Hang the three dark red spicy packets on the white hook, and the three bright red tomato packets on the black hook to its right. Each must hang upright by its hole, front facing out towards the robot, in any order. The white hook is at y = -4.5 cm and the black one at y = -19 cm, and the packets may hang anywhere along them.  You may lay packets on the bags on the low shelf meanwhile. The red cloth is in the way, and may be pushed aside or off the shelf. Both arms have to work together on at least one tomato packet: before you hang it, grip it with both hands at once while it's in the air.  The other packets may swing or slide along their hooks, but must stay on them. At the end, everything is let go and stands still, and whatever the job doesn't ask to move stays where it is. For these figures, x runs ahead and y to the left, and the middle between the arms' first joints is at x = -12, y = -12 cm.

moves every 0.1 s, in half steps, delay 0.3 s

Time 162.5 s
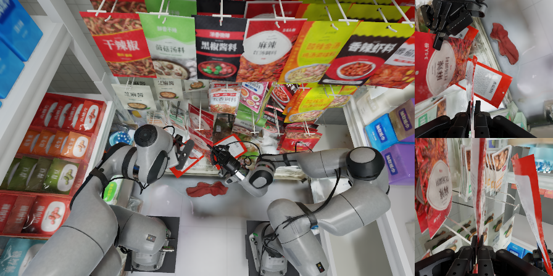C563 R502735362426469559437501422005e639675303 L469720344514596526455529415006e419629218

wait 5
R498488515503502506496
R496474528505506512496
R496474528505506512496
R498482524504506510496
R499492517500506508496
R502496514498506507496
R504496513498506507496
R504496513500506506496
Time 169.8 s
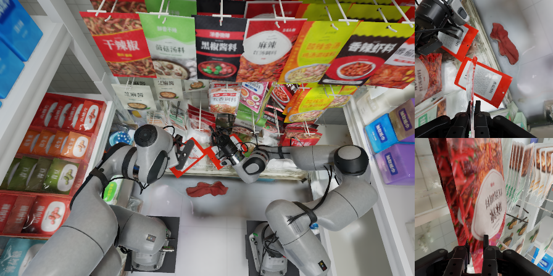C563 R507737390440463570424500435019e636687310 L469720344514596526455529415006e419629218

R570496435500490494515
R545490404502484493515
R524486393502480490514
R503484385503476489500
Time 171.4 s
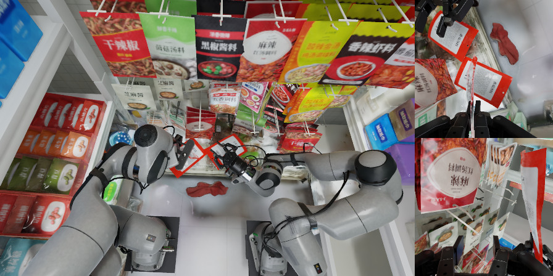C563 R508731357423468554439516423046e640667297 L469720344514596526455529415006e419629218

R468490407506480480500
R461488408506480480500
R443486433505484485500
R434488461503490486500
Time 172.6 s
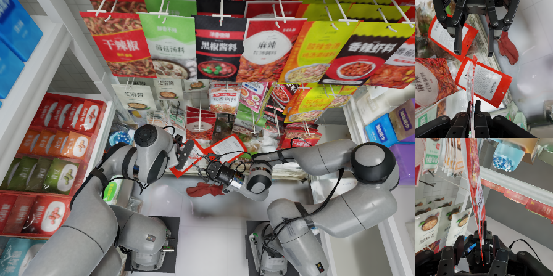C563 R486723338412476540454529416046e630655302 L469720344514596526455529415006e419629218

R478500512
R481500512
R481500509
R480502508
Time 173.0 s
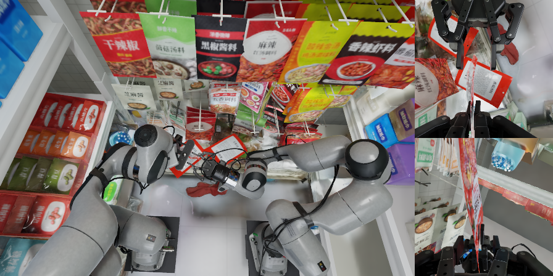C563 R481722339411476539455530416046e627657306 L469720344514596526455529415006e419629218

R486504505
R490504504
R496504501499498499460
R499504501499498499460
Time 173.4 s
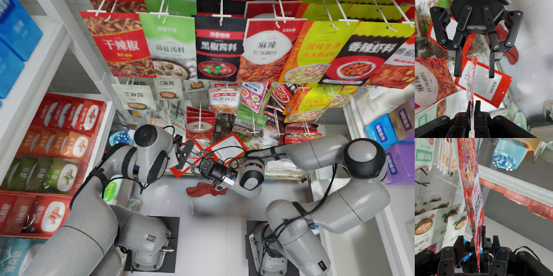C563 R478721341412476540454529416046e627659308 L469720344514596526455529415006e419629218

R500504500499498499460
R500504500499498499476
R499504499499498499491
R500502500497498500493
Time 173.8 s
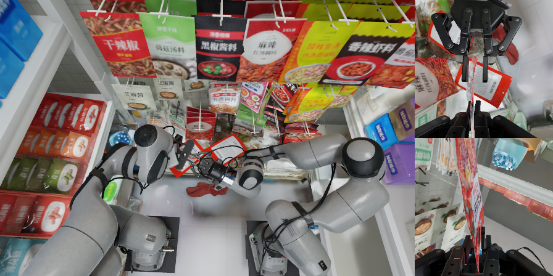C563 R478721341412476540454530416018e626659309 L469720344514596526455529415006e419629218

R500502500497498500494
R500502500497498500494
hold
hold
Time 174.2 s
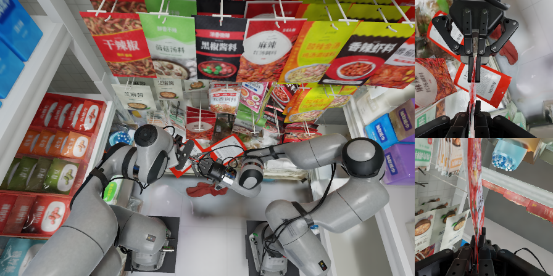C563 R477721341411476540455530416006e626659309 L469720344514596525455529415006e419629218

hold
hold
hold
hold
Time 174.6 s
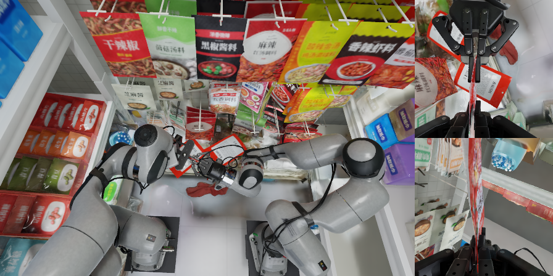C563 R477721341411477539455530416006e627660309 L469720344514596525455529415006e419629218

hold
hold
hold
hold
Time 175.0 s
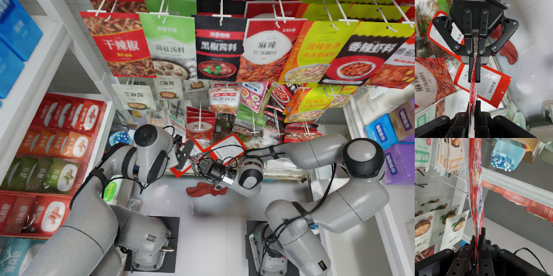C563 R477721341411477539455529416006e627660309 L469720344514596525455529415006e419629218

hold
hold
hold
hold
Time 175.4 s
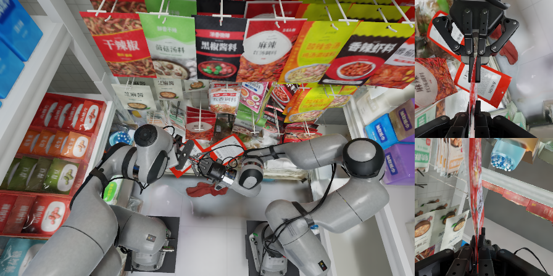C563 R477721341411477539455529415006e627660309 L469720344514596525455529415006e419629218

hold
hold
hold
hold
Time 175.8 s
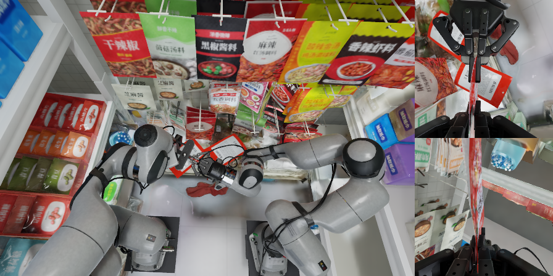C563 R477721341411476539455529415006e627660309 L469720344514596526455529415006e419629218

hold
hold
hold
hold
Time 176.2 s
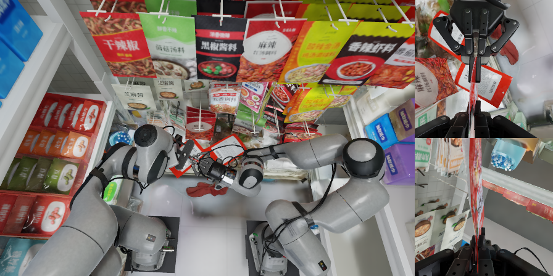C563 R477721341411476539455529415006e627660309 L469720344514596526455529415006e419629218

hold
hold
hold
hold
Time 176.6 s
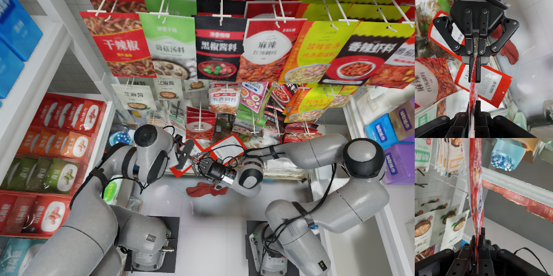C563 R477721341411476539455529415006e627660309 L469720344514596526455529415006e419629218

hold
hold
hold
hold
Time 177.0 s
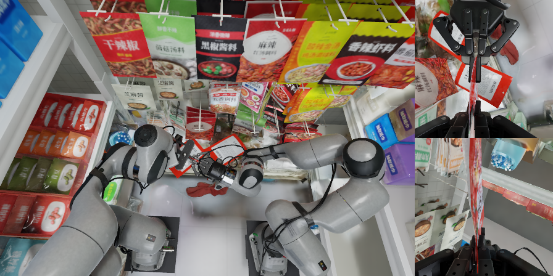C563 R477721341411476539455529415006e627660309 L469720344514596526455529415006e419629218

hold
hold
hold
hold
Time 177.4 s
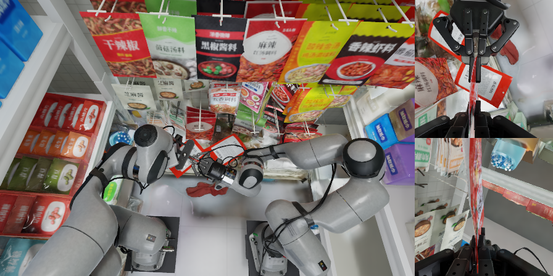C563 R477721341411476539455529415006e627660309 L469720344514596526455529415006e419629218

hold
hold
hold
L500500500500500500540
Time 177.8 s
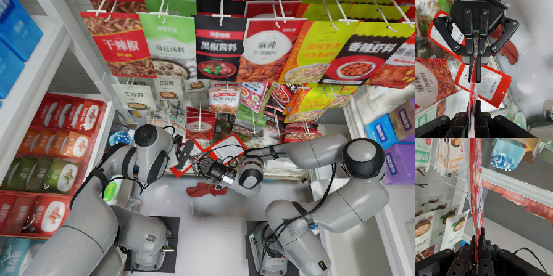C563 R477721341411477539455529415006e627660309 L469720344514596526455529415007e419629218

R501502499 L499498501500500500540
L499498501500500500540
R497492500 L493504495499498501540
R507504510505502506496 L488514492494498503540
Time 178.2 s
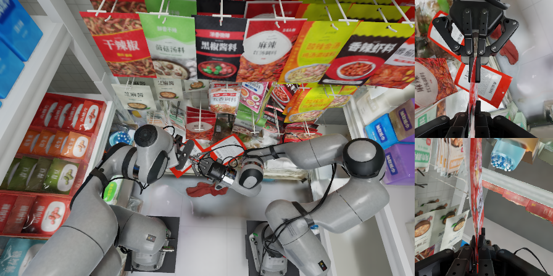C563 R477722341411477539456529415005e627660309 L470719345514595526455530416013e419629218

R518528522505502506496 L486518491494498503540
R540544526504506507496 L485518490494498503532
R557550532501510510496 L486518491494498503519
R553536527500510511496 L486514494497498503506
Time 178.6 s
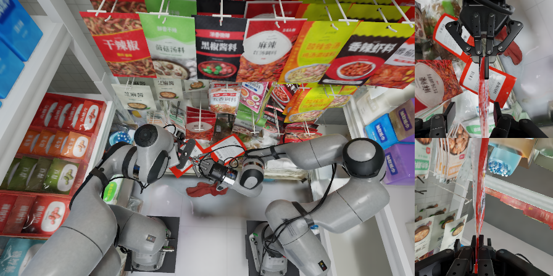C563 R479725341410480539457529415005e627660308 L471717345515595528454532417064e418629218

R562520516497512514496 L490508498
R570506508497514517496 L494504500
R583500505497518517496
R596496501495522518496
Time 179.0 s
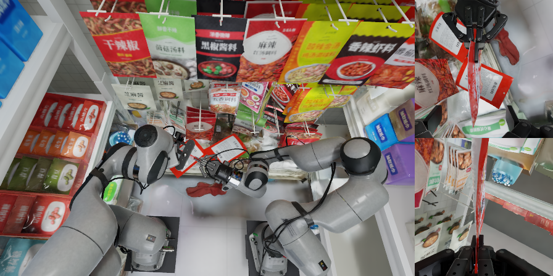C563 R487735343411480541455528415005e629662308 L470719344514595526455530416090e419629218

R602494495494524517496
R601492494494522517496
R602490495494522517496e554506417
R600488500494520517496e543494420
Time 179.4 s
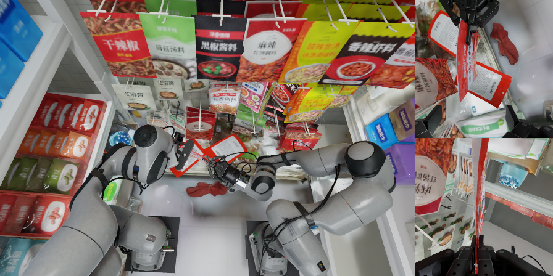C563 R498739344414478547449524418005e634664303 L469720344514596526455529415090e419629218

R599488501494518514496
R599486504492518512496
R599484504494516511496
R596480504494514511496
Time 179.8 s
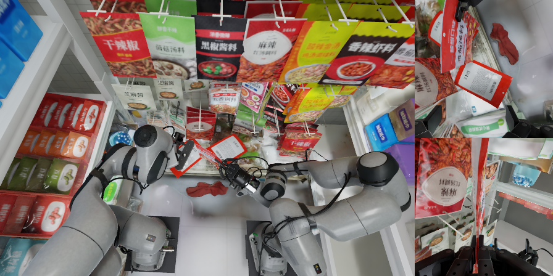C563 R514741345421475556440516422005e641665292 L469720344514596526455529416090e419629218

R591478516493514510496
R588478530493516510496
R568478529494514508496
R544478541495510507496
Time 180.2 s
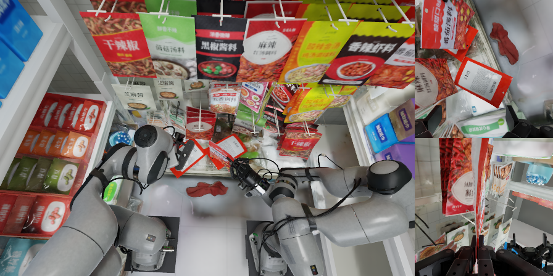C563 R528741347427475563433509426005e644661283 L469720344514596526455529416090e419629218

R524478552497508506496
R510478561497508506496
R502480552500508506496
R500484547498506504496
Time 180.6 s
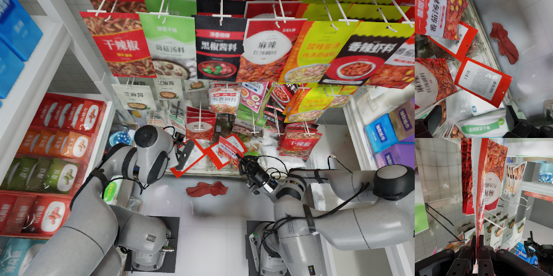C563 R539741352431476568429504430005e643655278 L469720344514596526455529416090e419629218

R497490541498506504496
R494494541498506504496
R493496539
R492496538
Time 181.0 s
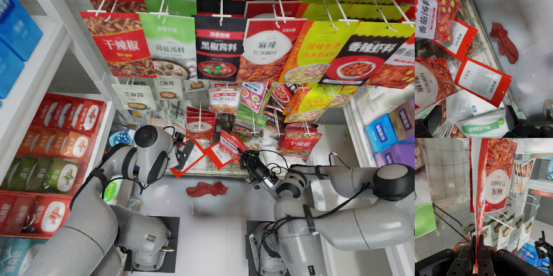C563 R540738358433476570428502431005e642654279 L469720344514596526455529416090e419629218

R492496538
R493496537497504503496 Le511498498
R493496537 Le511498498
R492498529
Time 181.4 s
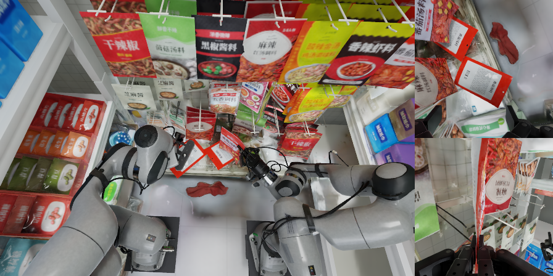C563 R540738361433476571427501432005e641654280 L469720344514596526455529416090e419629218

R492498524 L503498500
R492498518 L507498499
R492498518 L507498499
R494498517 L507498499
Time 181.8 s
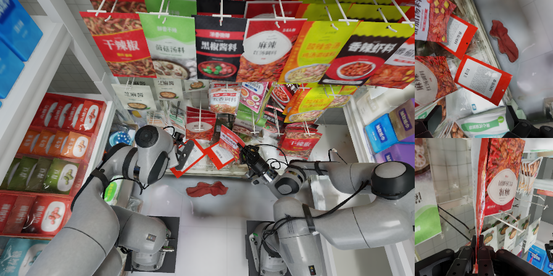C563 R540737364434476571427501432005e641653281 L468720345512596527455529416090e420629217

R494498517 L504498499
R492498515
R494500511
R495500507
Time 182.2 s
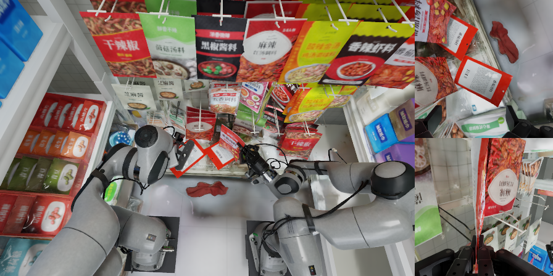C563 R540737365434477571427500432005e640653281 L469720344513596526455529416090e420629217

R498502504
hold
hold
hold
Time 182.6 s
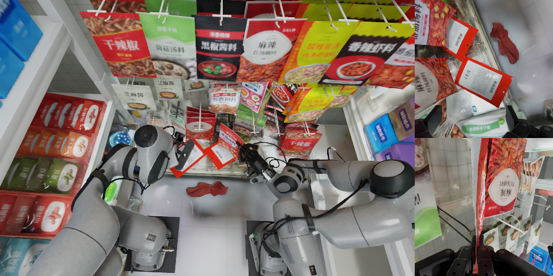C563 R539737366434477571427499432005e640654282 L469720344514596526455530416090e420629217

R503500497
R504500496
R506500497
R506500497
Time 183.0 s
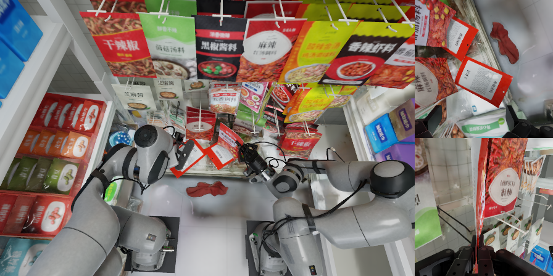C563 R539737367435476572426499433005e641655282 L469720344514596526455530416090e420629217

R506500497
R506500497
R504500496
R503500497
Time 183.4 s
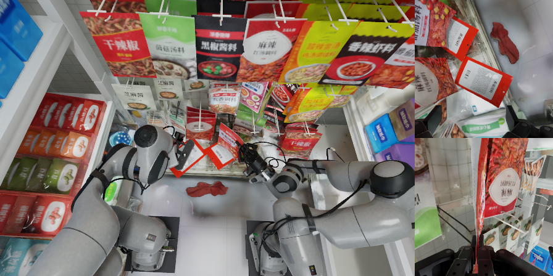C563 R539737367435476572426500433005e641656282 L469720344514595526455530416090e420629217

R502498496
R499498496
R499498496
R499498496
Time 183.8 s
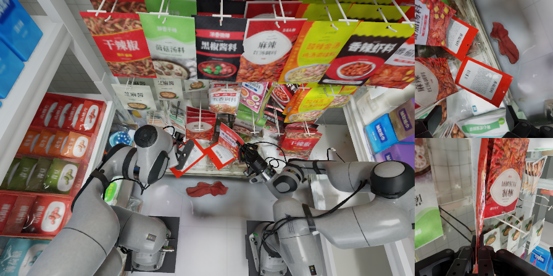C563 R539738367435476572426500433005e641656282 L469720344514595526455530416090e420629217

R499498496
R499498496
R499498496
hold
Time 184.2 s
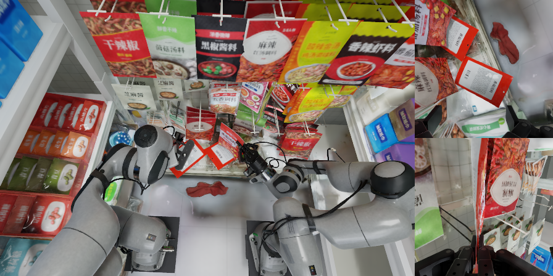C563 R540738367435476572426500433005e641656282 L469720344514595526455530416090e420629217

hold
hold
hold
hold
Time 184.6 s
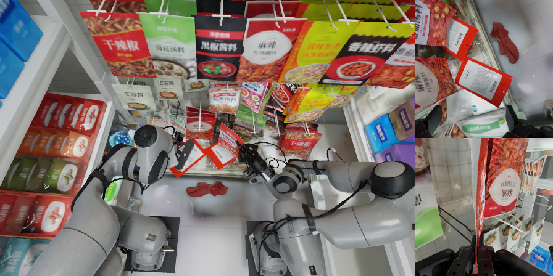C563 R539738366435476572426499433005e641656282 L469720344514595526455530416090e420629217

R494492514503500500496
R486486529
R486486529
R482484539506500500496
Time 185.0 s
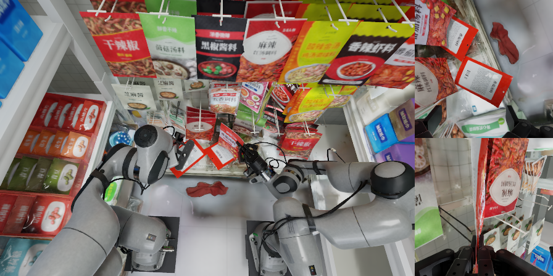C563 R539738366435476572426499433005e641656282 L469720344514596526455530416090e420629217

R479486542
R479490544
R479494539
R477496537
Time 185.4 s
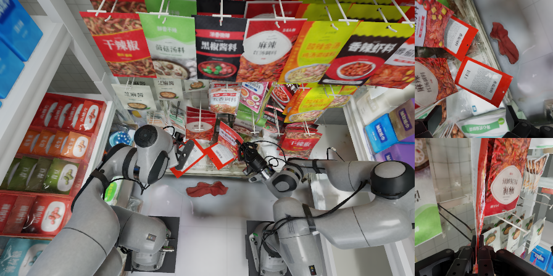C563 R539736368435475572425501433005e641655282 L469720344514596526455530416090e420629217

R479496536501500501496
R479496536
R479496539504500502496
R479496539
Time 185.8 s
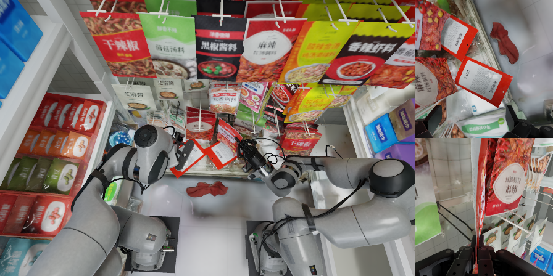C563 R537734371435474572425502433005e640655284 L469720344514596526455530416090e420629217

R480496537
R482498533
R483500529
R485502525
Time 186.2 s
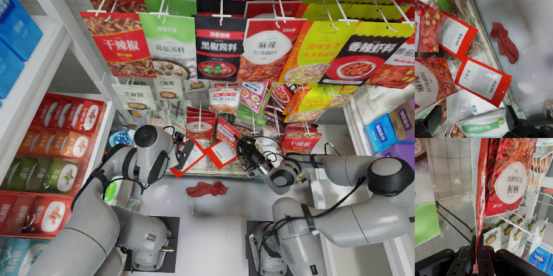C563 R536733373435474571426503433005e639655286 L469720344514596526455530416090e420629217

R486502524
R486502524
R486502524
R486502521
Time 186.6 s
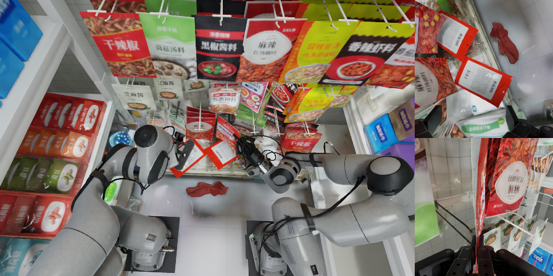C563 R536733374435473571426504433005e639655287 L469720344514596526455530416090e420629217

R490502515
R495504510
R500504503
R504502499
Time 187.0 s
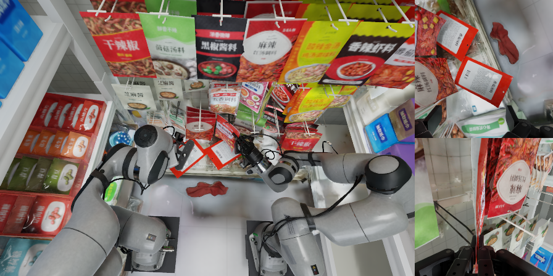C563 R534733376435472571425503433005e639657288 L469720344514596526455530416090e420629217

R504500496
R504498496
R504498496
R504498496
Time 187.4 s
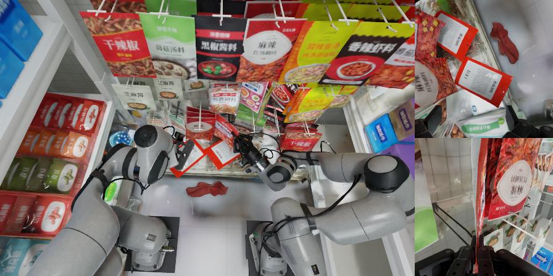C563 R533733378436472571425502434005e640659289 L469720344514596526455530416090e420629217

R504498496
R504498496
R504498496
R503498494
R500498494
R497498494
R497498494
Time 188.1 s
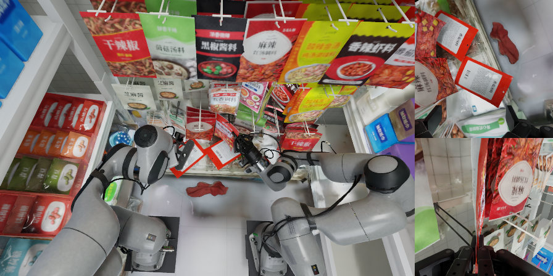C563 R534733378436472572425502434005e640659289 L469720344514596526455530416090e420629217

R497498494
hold
hold
hold
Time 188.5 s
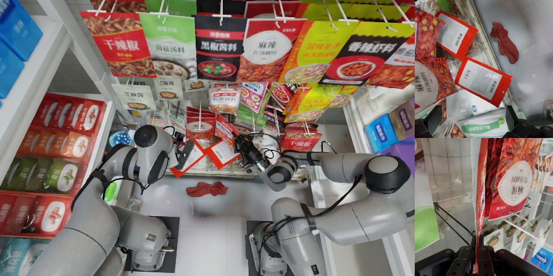C563 R534733377436472571425503434005e640658289 L469720344514596526455530416090e420629217

hold
hold
hold
R503500506
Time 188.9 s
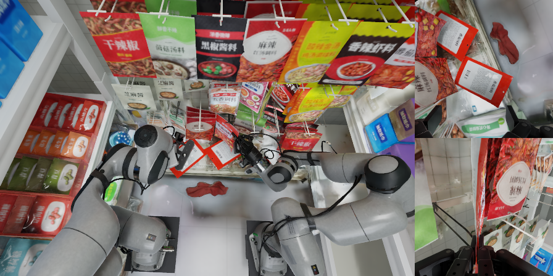C563 R534733377435473571425503433005e640658289 L469720344514596526455530416090e420629217

R504502510501498501496
R506506516
R510510523
R512512527
R512516530
R509520527
R510522532
R512524533
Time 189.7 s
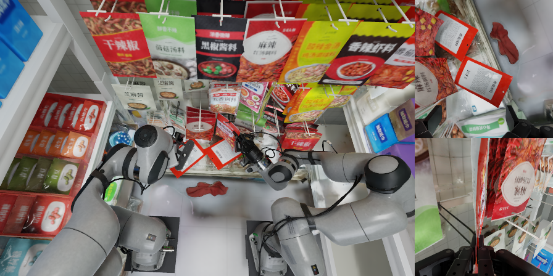C563 R535733379436473572425504434005e640658289 L469720344514596526455530416090e420629217

R512522530
R512522524
R508522523
R505522523
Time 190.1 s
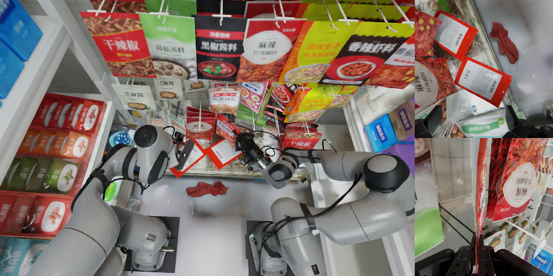C563 R536733380435473571426504433006e639658289 L469720344514596526455530416090e420629217

R503522527
R500522530
R499522528
R498522524
